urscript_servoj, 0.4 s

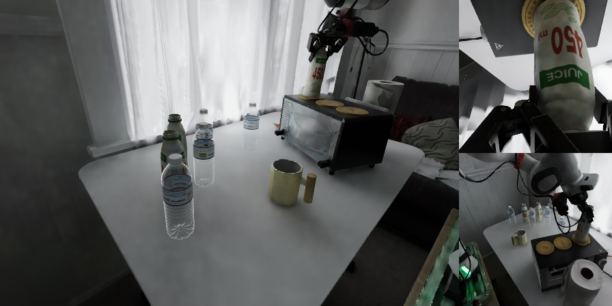R joints -19 10 -11 -114 5 156 -4, 615 -357 352, 44 -25 -86, 48 88 0, 56. Camera 109 497 399, 69 -58 -44, -63 -78 3
servoj([-0.3332, 0.1676, -0.1990, -1.9966, 0.0925, 2.7147, -0.0771])
rq_move(92)

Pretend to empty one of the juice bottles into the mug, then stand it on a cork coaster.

servoj([-0.3237, 0.1702, -0.2065, -1.9901, 0.0936, 2.7105, -0.0761])
rq_move(211)
